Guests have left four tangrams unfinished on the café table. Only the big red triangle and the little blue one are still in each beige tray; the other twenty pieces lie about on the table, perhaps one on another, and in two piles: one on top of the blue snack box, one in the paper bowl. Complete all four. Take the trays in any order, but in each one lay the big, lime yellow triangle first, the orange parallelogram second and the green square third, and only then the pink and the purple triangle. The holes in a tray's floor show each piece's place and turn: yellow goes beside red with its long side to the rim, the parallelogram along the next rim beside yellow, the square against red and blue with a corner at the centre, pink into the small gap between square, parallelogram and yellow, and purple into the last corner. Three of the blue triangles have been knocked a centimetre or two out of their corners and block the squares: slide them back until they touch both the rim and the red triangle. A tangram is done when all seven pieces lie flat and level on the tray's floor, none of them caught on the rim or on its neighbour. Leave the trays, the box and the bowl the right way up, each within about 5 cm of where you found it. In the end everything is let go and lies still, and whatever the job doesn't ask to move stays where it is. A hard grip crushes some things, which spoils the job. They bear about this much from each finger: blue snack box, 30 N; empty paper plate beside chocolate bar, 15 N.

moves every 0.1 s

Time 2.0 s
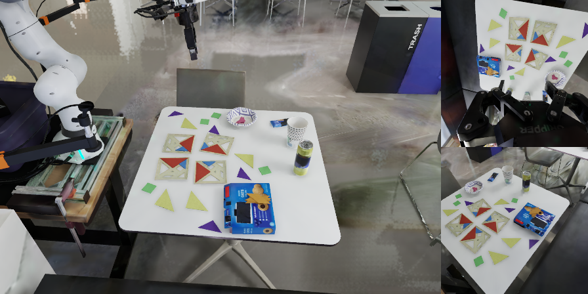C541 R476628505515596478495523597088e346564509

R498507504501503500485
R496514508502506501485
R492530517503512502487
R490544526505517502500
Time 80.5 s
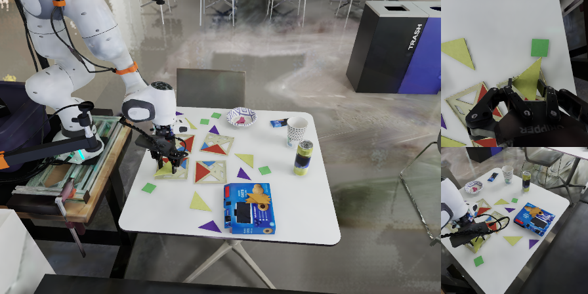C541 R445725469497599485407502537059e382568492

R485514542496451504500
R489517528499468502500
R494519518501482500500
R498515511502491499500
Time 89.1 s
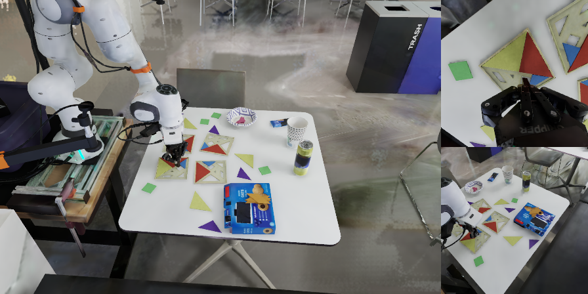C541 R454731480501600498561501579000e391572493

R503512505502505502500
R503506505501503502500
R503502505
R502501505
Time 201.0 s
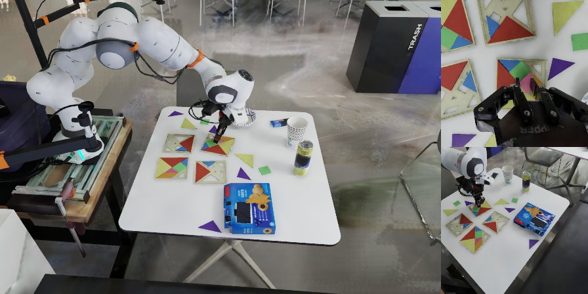C541 R493729519468594508528502596028e420598486

R498505507
R499504507
R499504507
R499504507
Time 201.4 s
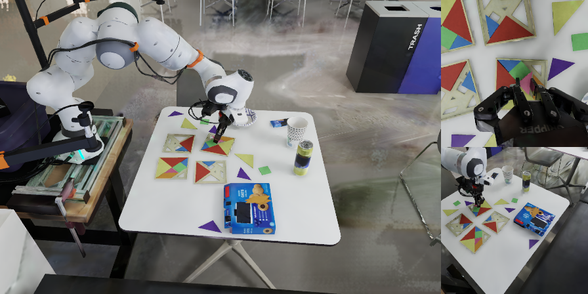C541 R493730520468594508529501596028e420598486

R498504506
R498502505
R498501503
R499499502
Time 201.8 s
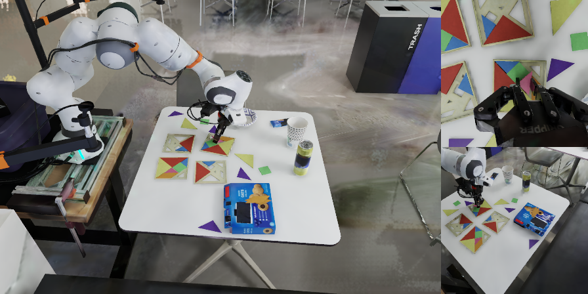C541 R492731521469595509530501595028e420598486

hold
hold
hold
hold
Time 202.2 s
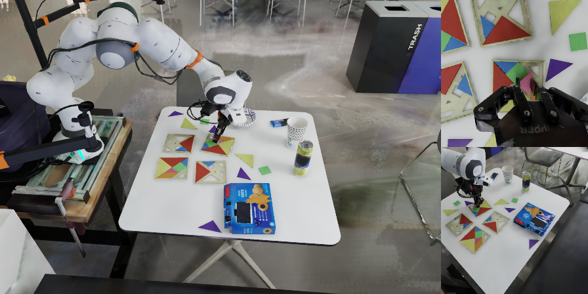C541 R493731521469595509530500595028e420598486

hold
hold
hold
hold
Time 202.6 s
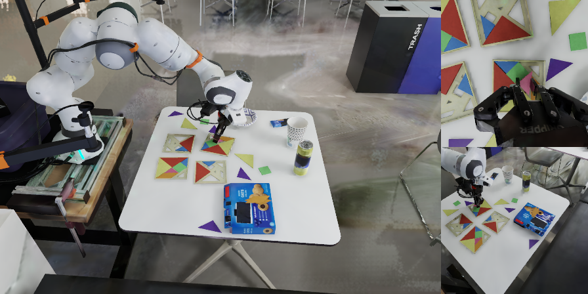C541 R492730521469595510530500595028e420598485

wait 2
R500501499500498499500
R499502499
R500502499
R501502499
R504502498
R506502499
R509502499
R511502499
R512502499
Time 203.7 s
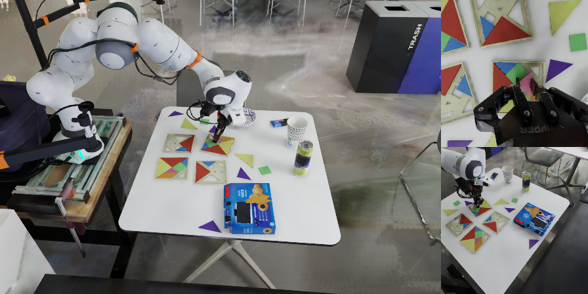C541 R492731521469595510530500595028e420598485

R514502499
R512503499
R511504499
R509505500
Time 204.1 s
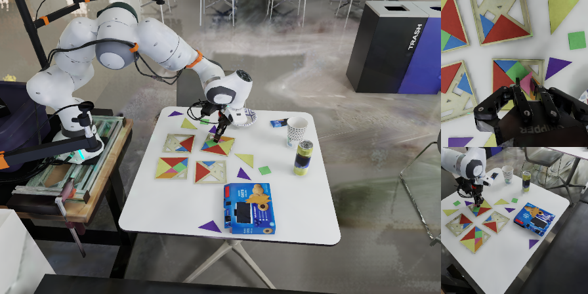C541 R493730521470595510531500595028e420598485

R509505500
R509505500
R509505500
R507504499
R505504498
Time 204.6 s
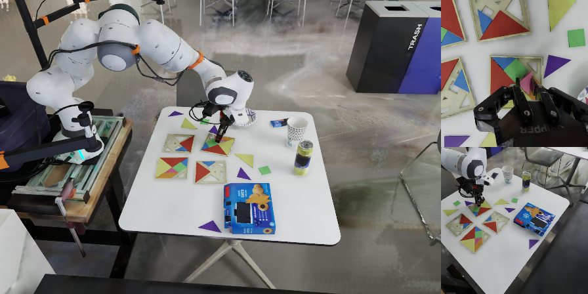C541 R495731522470595510530499596028e421599485

R502502497
R500501497
R499500497
R498500498
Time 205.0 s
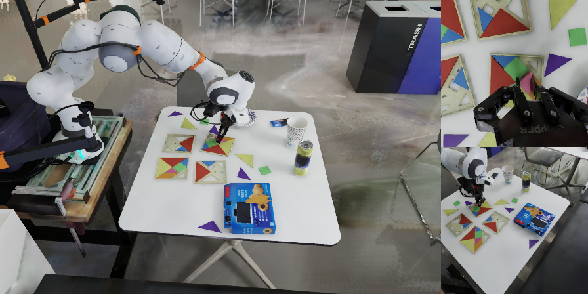C541 R496731522470595510529499596028e421600485

R498500498
R498500498
R498500498
hold
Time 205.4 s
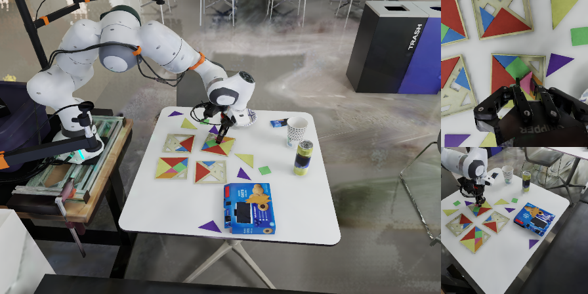C541 R496732521470595509529500596028e422600485

R499499502
R499498502
R499498502
R499498501
R499498501
hold
R499498501500500500508
R499498501500500500508
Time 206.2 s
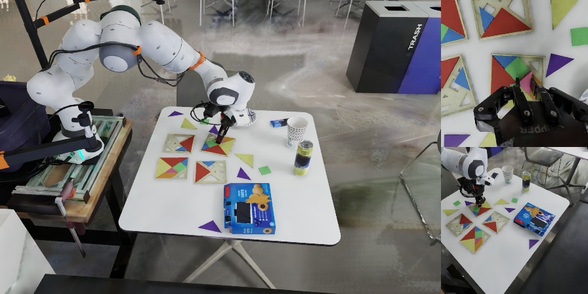C541 R496732521470595509529500596032e422600486

R499498501500500500507
hold
hold
hold
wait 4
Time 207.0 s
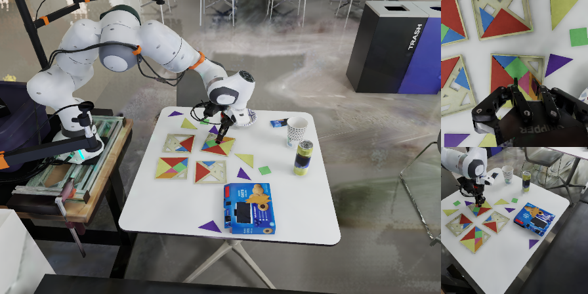C541 R496731521470595509528500596036e421600486

R502494498500501499537
R505488497499502499537
R519484485496510495535
R532482474493518493526
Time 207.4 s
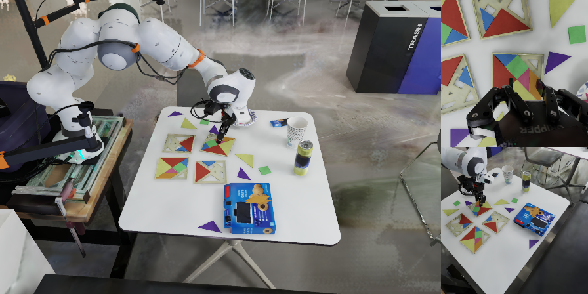C541 R498728519472596508532502595060e421599486

R548487461490526489518
R561493452489532485509
R567502449489535483500
R569509449490536482500
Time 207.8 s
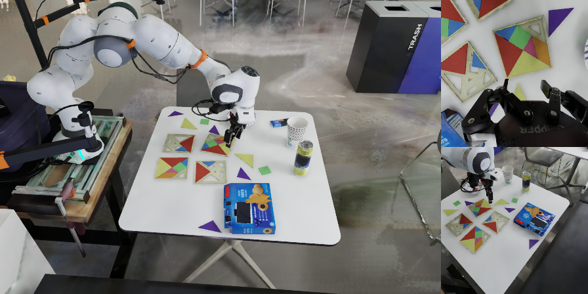C541 R513724505487599504560505580073e420598486

R559523460492529485500
R549536471495523488500
R535540486497514493500
R524540495499508496500
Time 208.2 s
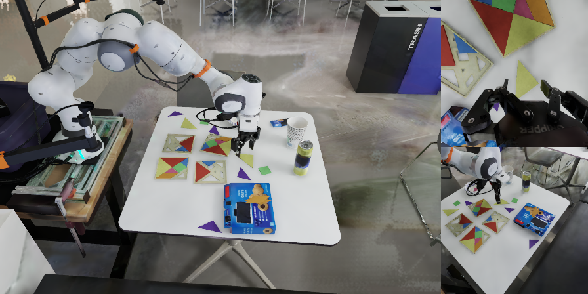C541 R523730496497600500576502565073e423602486

R518529499499504497500
R516519500499501497500
R514512499
R513509498
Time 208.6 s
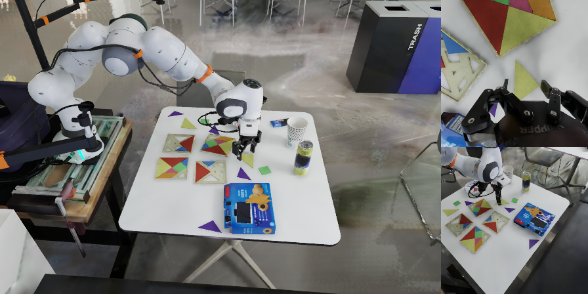C541 R524733496498600500577501564073e425605486

R512509498
R511509498
R509509499
R507508500
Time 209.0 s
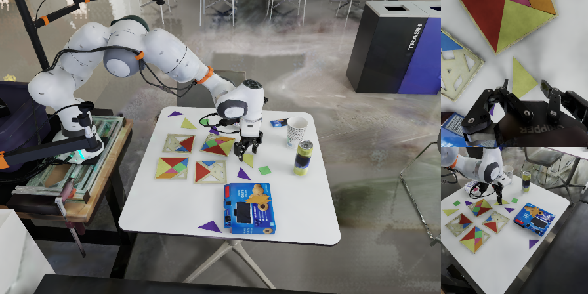C541 R526735496500600500577500564073e426606486

R504505500
R502502500
hold
R500497499
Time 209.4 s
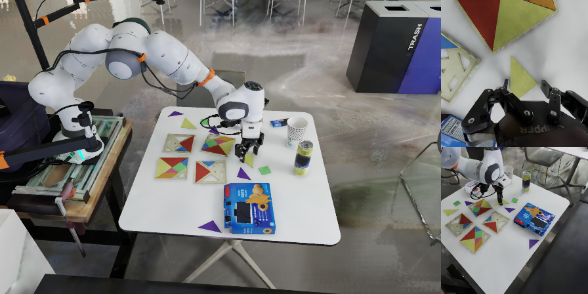C541 R528736496500600500577500563073e426608486

R499497499
R498498500
R497499500
R497499500
R497499500
R497499500
R497499500
R497499500500500501482
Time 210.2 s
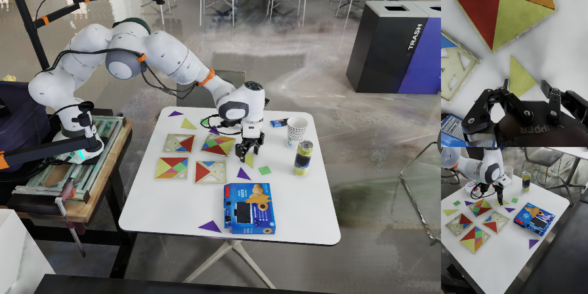C541 R528736496501600500577500563072e426608486

R497499500500500501482
R497499500500500501485
R497500500500500501494
R497500501
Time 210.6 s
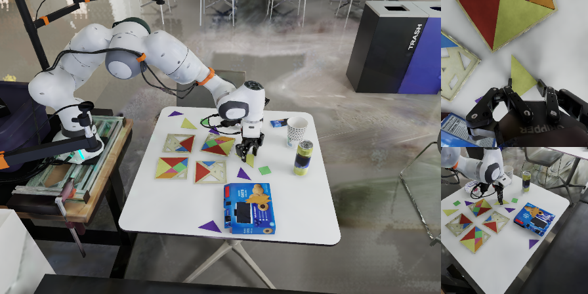C541 R528736496500600499577500563058e426608486

R497500501
R497500501
R497500501
R498500501
R498500501
hold
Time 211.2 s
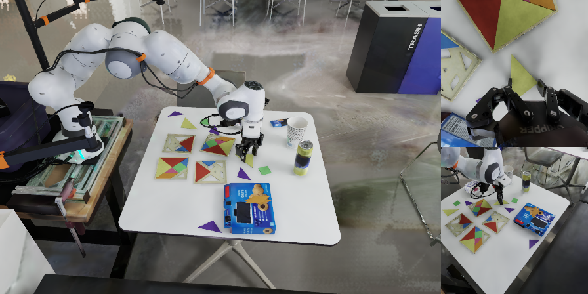C541 R527736495500600499577501563058e426608486

R500494500
R501487500
R493473494501494498500
R486460489501489497500
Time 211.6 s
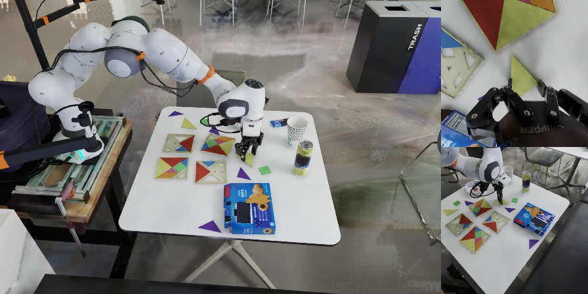C541 R527733495499600499576501565058e425605486

R468461476501477495500
R452466464500467493500
R441478456499460490500
R434488453498457489500
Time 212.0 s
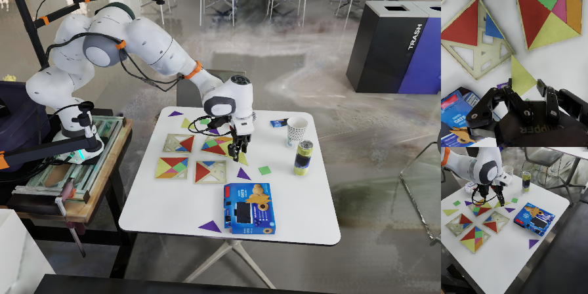C541 R515725484504600499553498585058e414594480

R431494455497455489500
R433497458496455489500
R445504468496461490500
R457510476496468490500
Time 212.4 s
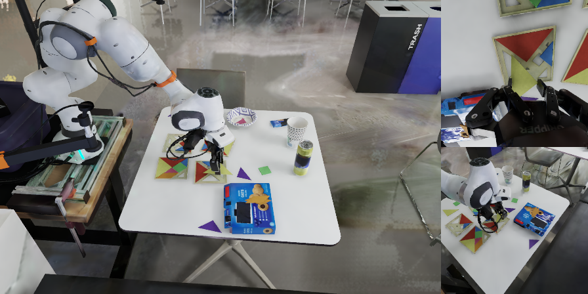C541 R494728470511599500515499599058e402586472

R477511489497479492500
R493510498499487494500
R505503501499491495500
R512498501499493495500e504501502
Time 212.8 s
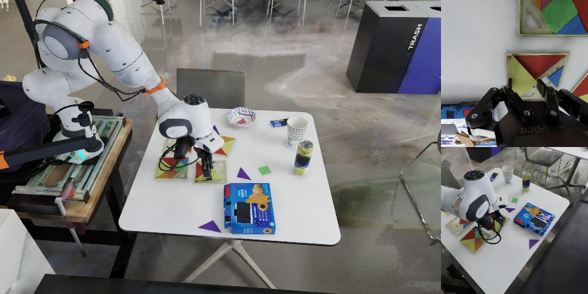C541 R487732469513599500503500600058e400585470

R514496500499495495500
R514496499500496495500
R514495499500497495500
R514495499500497495500
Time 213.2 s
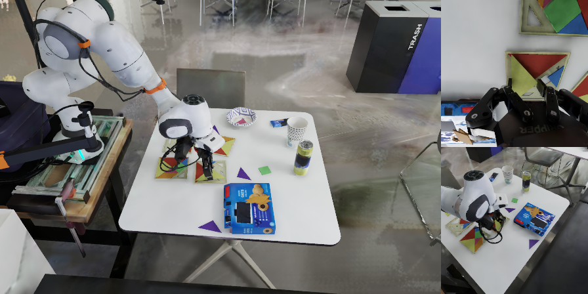C541 R488732469515599500500500600058e400585471

R511496499500498496500
R508498499
R505499500
R504500500
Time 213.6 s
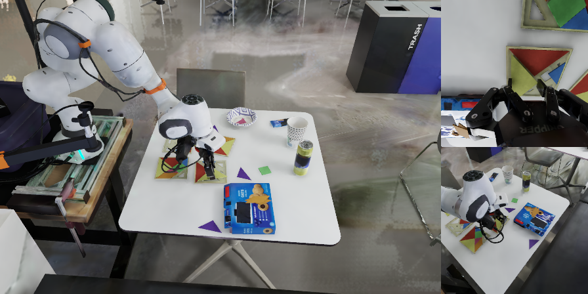C541 R490731469517598500498500600058e400585471

R503500500
R502500499
hold
hold
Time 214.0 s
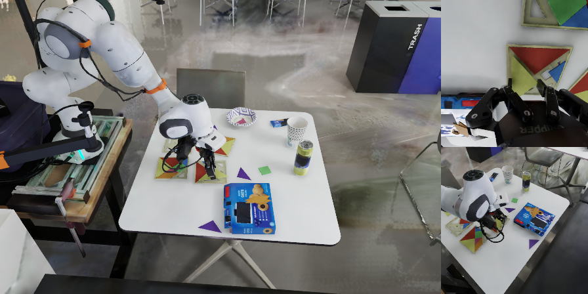C541 R491731469518598500499500600058e401585471

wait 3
R500503500
R500505500
R499505500
R499505499
R498503499
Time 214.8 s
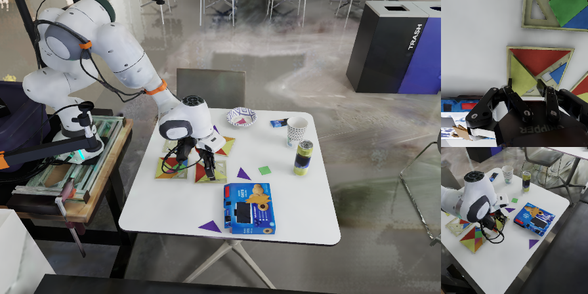C541 R490732468517599500499500600058e401586470

R497502498
R496502497
R495502497
R494502498
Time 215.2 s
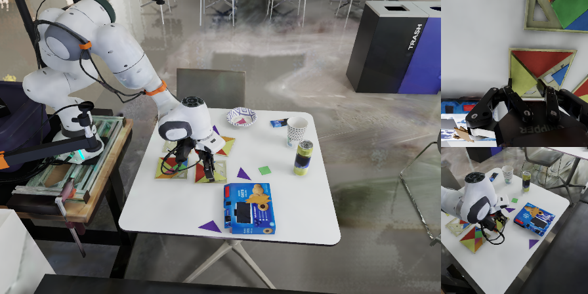C541 R489733467517599500499500600058e401586470

R494502499
R494501500
R494501501
R494501501
R494501501
R494501501
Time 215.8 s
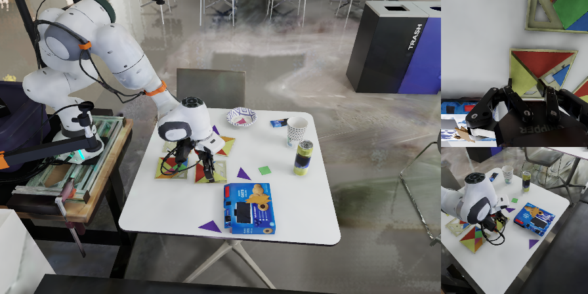C541 R489733467517599500499500600058e401586470

R494501501
R494501501
R496500500
R498499500
